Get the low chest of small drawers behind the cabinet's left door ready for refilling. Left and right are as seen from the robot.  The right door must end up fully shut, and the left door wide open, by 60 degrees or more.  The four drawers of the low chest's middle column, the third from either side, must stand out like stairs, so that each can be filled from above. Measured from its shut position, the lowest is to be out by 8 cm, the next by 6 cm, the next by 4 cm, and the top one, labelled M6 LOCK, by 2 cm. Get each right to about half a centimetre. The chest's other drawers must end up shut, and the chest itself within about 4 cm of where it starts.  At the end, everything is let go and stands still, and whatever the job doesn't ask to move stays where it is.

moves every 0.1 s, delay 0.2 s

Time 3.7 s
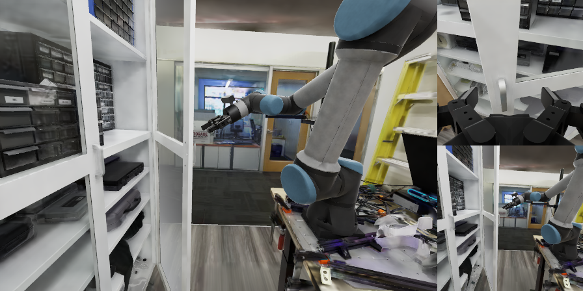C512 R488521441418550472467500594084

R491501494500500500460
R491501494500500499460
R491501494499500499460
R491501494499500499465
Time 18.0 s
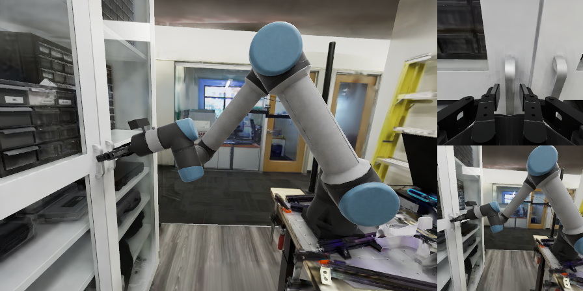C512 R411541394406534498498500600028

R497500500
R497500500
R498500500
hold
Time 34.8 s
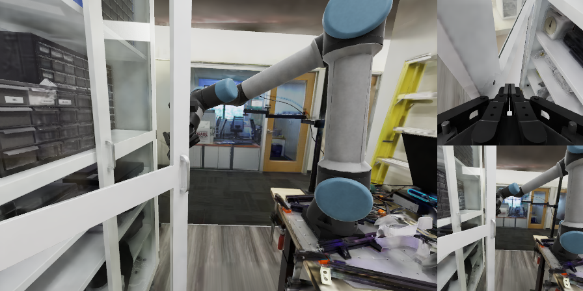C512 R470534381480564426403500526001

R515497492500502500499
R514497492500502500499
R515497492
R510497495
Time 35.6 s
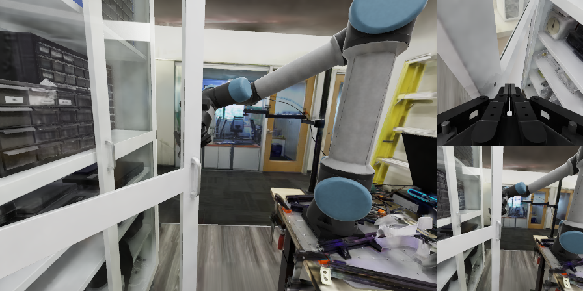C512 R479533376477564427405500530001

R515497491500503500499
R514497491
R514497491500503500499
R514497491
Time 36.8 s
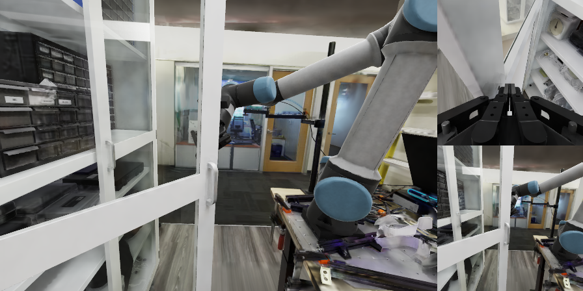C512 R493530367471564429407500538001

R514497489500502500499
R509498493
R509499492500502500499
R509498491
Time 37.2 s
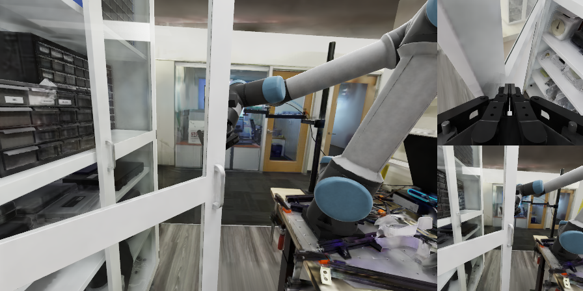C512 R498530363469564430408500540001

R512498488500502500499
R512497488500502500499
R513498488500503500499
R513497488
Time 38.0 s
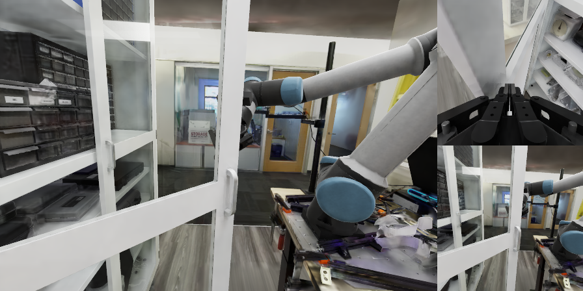C512 R505528357466565431410500544001

R508499490500502500499
R511498487
R512498487500503500499
R512497488
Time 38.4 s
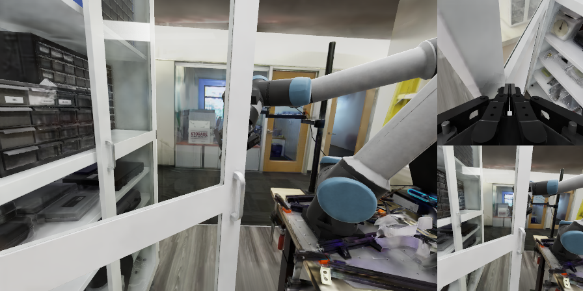C512 R508528354465565432411500546001

R512498487500502500499
R512498487500502501499
R512498487
R508499491
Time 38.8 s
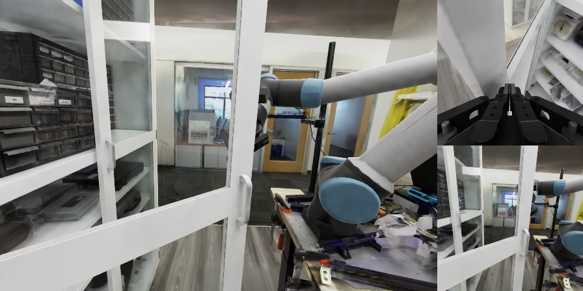C512 R513527349463565433413500549001

R507499491500501500499
R508499490500502500499
R511498487500503499499
R511498486
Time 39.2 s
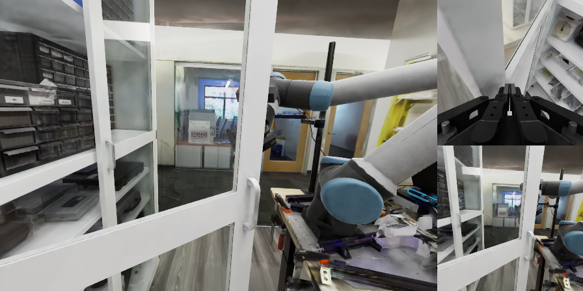C512 R515526346461564434413499550001

R511499486500502500499
R511499486
R511499487500502500499
R511498487500502500499
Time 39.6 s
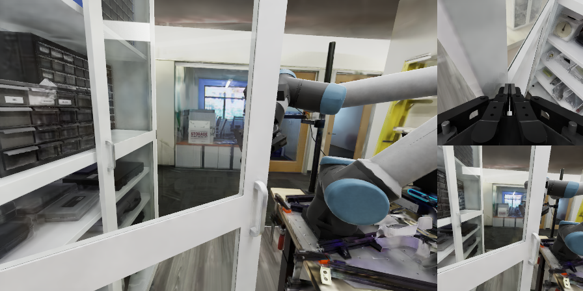C512 R519525341459564435415500553001

R507499492
R507499491500502500499
R507499490
R509498486500502500499
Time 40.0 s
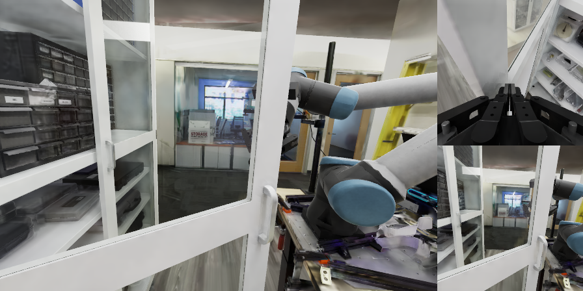C512 R522525337458564436416500554001

R509499487
R508499488500502500499
R508499490
R507499491500502500499
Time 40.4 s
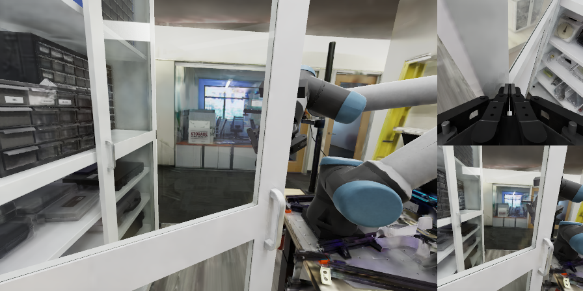C512 R525524333457564437417500556001

R506499492
R505500492
R505500493500501500499
R505500493
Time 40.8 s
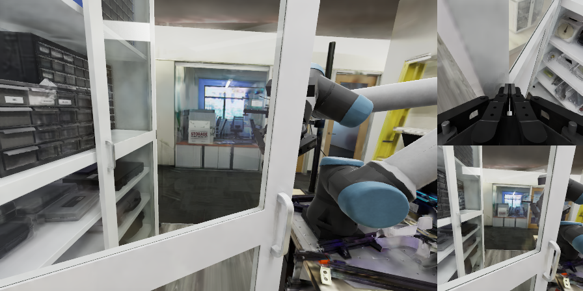C512 R527523330456564438418499558001

R504500494
R503500496
R502501497500501499499
R503501497
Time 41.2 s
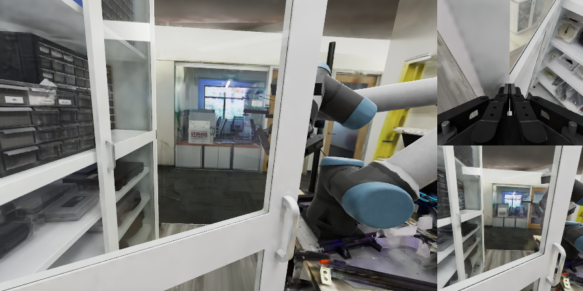C512 R528523328455564438419499558001

R503501496
R503501496
R502500496
R502501497
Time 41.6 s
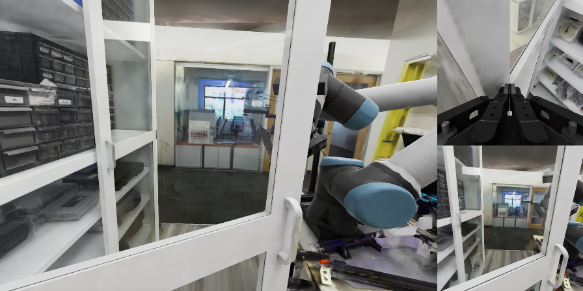C512 R529523327455565438419500559001

R502501497500501500499
R502500498
R502500497
R502501498
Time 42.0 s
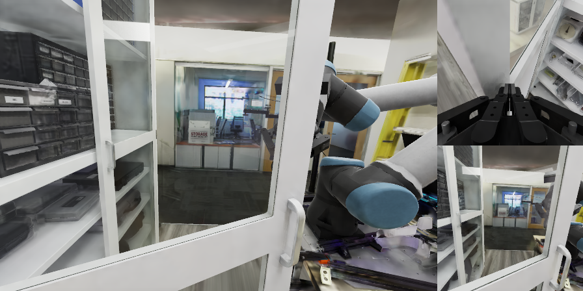C512 R530523325454564439420500560001

R501500497
R501500498
R502500497
R502500498
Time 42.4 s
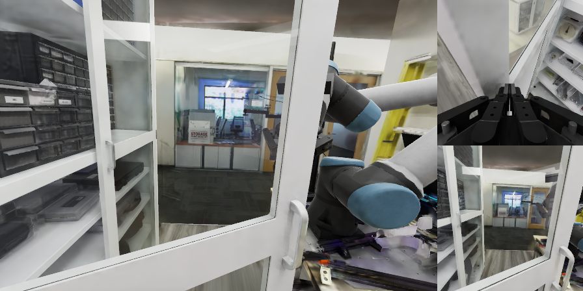C512 R530523324454565439420500560001

R502500497
R501500497500501500499
R501500498
hold
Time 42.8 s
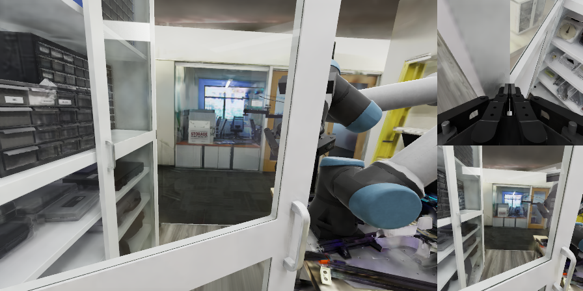C512 R530523324454564439420500560001

hold
hold
hold
R498500501
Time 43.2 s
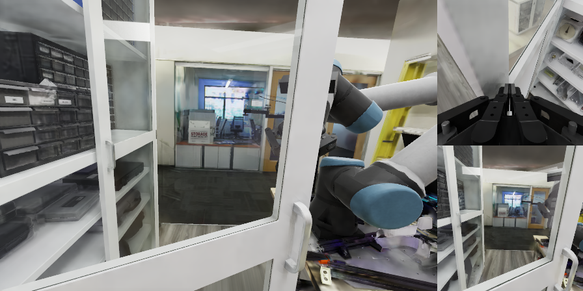C512 R531522323454564439420500560001

R489496505503500503499
R475491510507501506499
R460485517511501510499
R446481522514501512499
R433477528517501515499
R421474532520503517499
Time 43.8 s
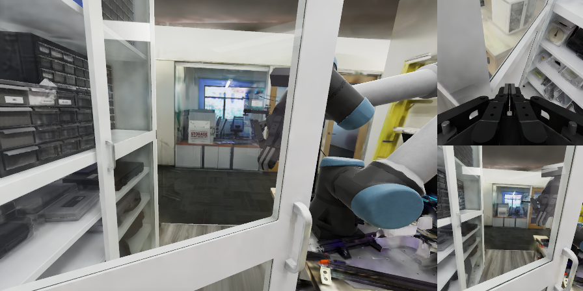C512 R519519329446566447422485560001

R412473536522504519499
R404474538524505519499
R398477541525506520499
R395480542526507520499
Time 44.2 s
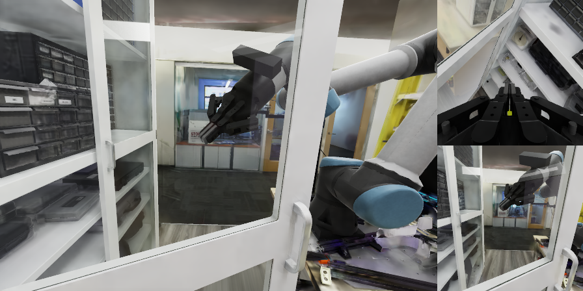C512 R492511339432564465430457556001

R396485543526509520499
R399490543526510518499
R406498542525512517499
R414505540523513516499
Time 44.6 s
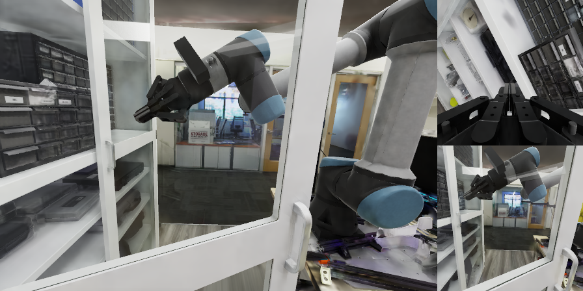C512 R451504357414550495452422541001

R425513536522514515499
R436519534520514514499
R449524530518514512499
R460528527515513510499
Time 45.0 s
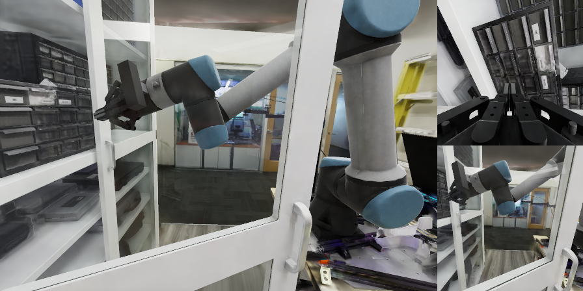C512 R425507369408533519472407525001

R471530523513512508499
R479530520511511507499
R486527515508510506499
R491521510505507504499
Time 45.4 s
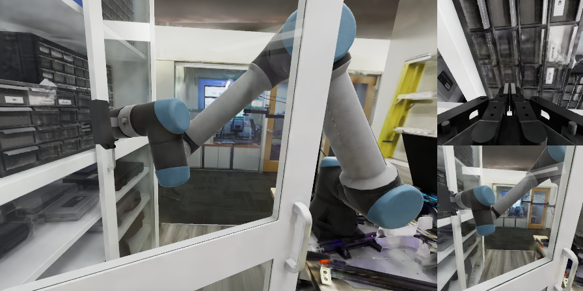C512 R411517379409516539487401510001

R495513506503504502499
R498506503
R499502501
hold
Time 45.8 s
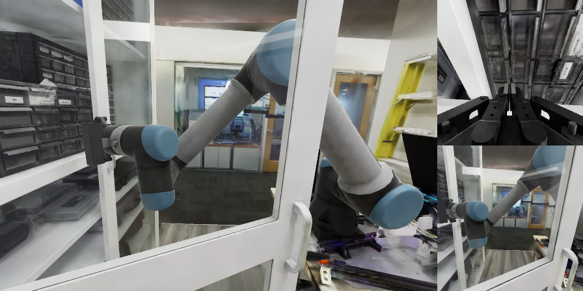C512 R409524383412509547492400504001

hold
hold
R494502500500500500515
R489502500500500500515
R490502500500500500515
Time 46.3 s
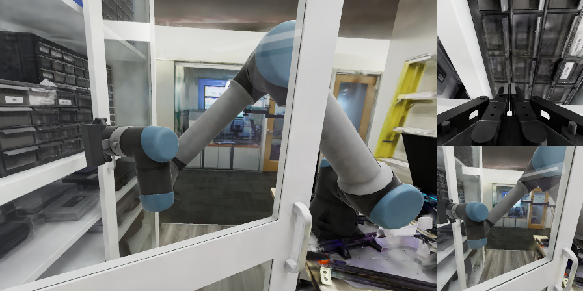C512 R408524383412509547492400504001

R491502500
R491503500
R489503500
R490502501500499500500
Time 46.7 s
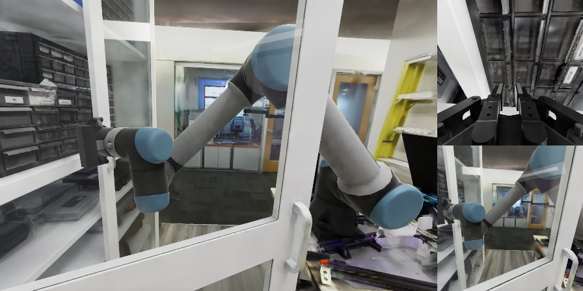C512 R405525382412509547492400504016

R491502501
R491501501
R492501500
R493501501
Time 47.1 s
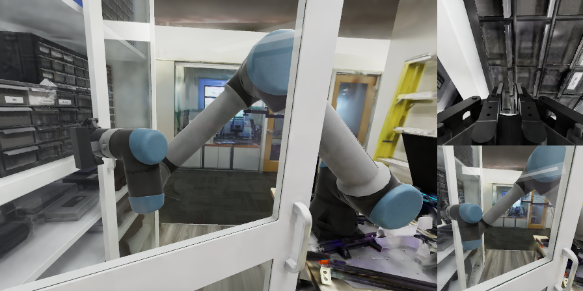C512 R402526382412509546492400504016

R494501501
R494501501
R494500500
R495500501
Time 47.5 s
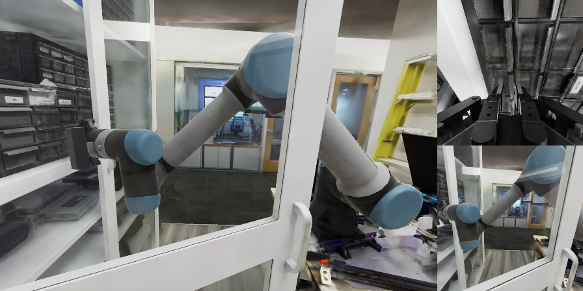C512 R399526382412509546492400504016

R495500501
R496500501
R496500500
R497500500
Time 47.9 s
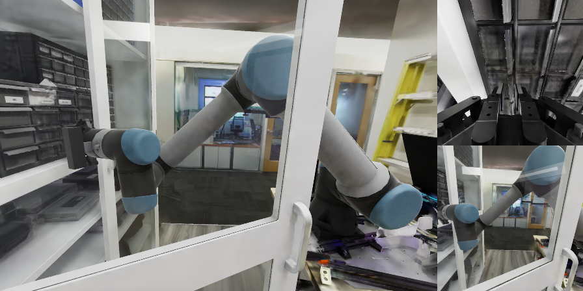C512 R398526383412509546492400504016

R497500500
R497500500
R496500500
R496500500
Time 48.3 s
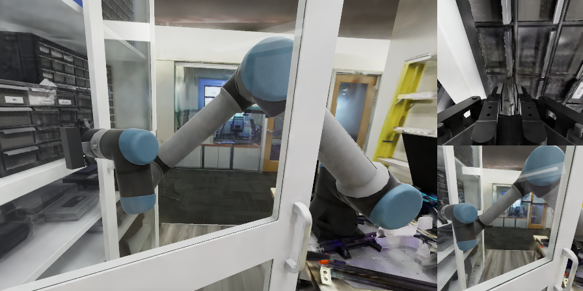C512 R397526382412509546492400504016

R496500501
R497500501
R497500500
R497500500
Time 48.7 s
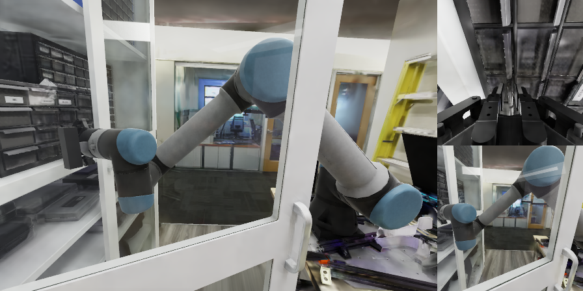C512 R396526383412509546492400504016

R496500500
R497500500
hold
hold
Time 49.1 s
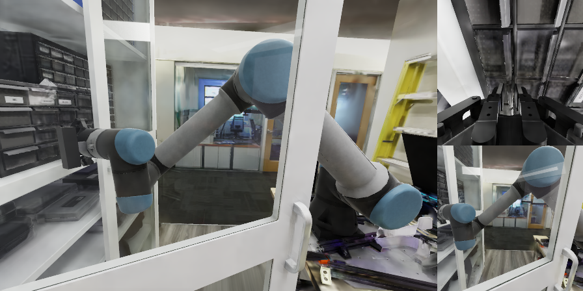C512 R395526382412509546492400504016

hold
hold
R500500501500499500484
R500500501500499500484
R503500501500500500484
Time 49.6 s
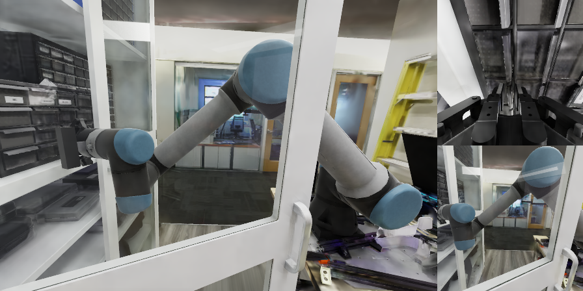C512 R394526382412509546492400504016

R505499500500500500493
R511499500500500500492
R515499500500500500492
R518499500
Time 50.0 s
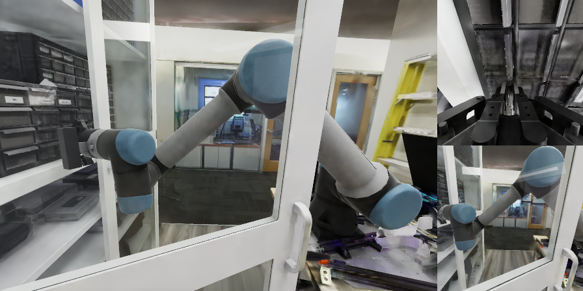C512 R395526383412509546492400504008

R516499500
R516499500
R517499500
R519499500
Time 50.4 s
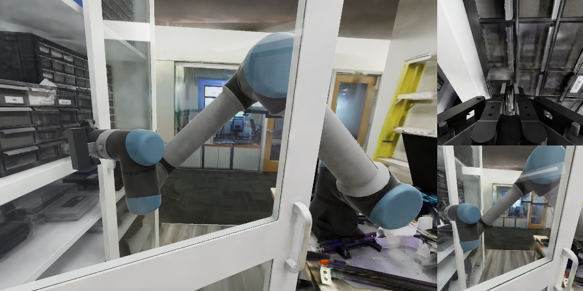C512 R401526383412509546492400504008

R517499500
R517499500
R517499500
R519499500
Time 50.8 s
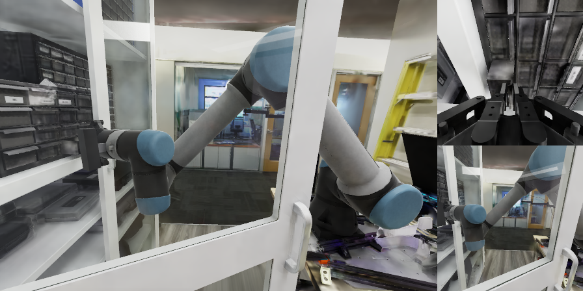C512 R406526383412509546492400504008

R517499500
R514499500
R510499500
R508499500
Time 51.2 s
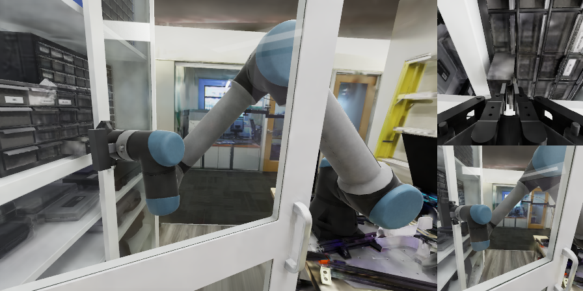C512 R412526383412509546492400504008

R506499500
R505499500
R504499500
R503499500500500500514
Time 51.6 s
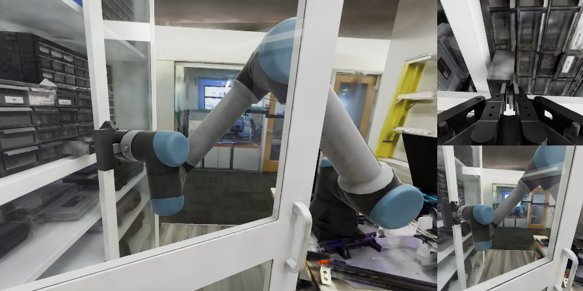C512 R414526383412509546492400504008

R502499500500500500508
R502499500500500500508
R502499500
hold
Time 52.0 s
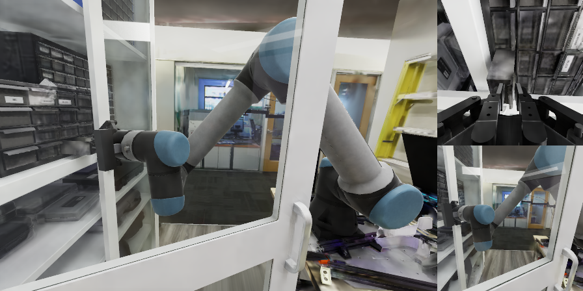C512 R415526383412509546492400504016

hold
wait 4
R506499501
R512498501
R512493501
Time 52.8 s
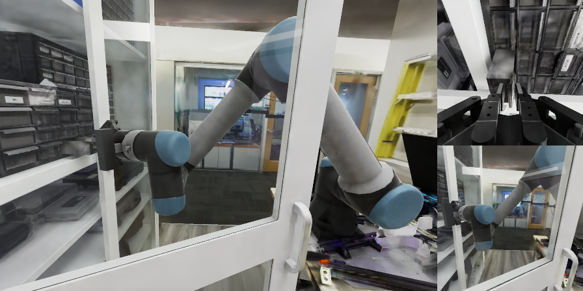C512 R415526383412509546492400504016

R508488501
R503484500
R501484500
R496485500
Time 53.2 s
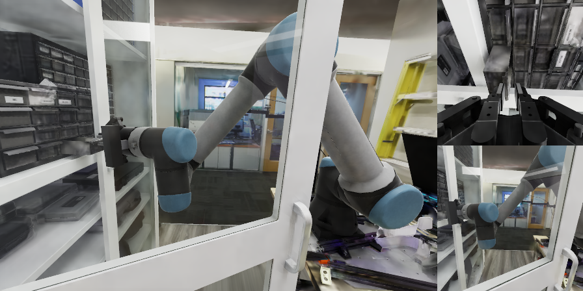C512 R419523383412509546492400504016

R493485501
R489486500
R488486501
R486489500
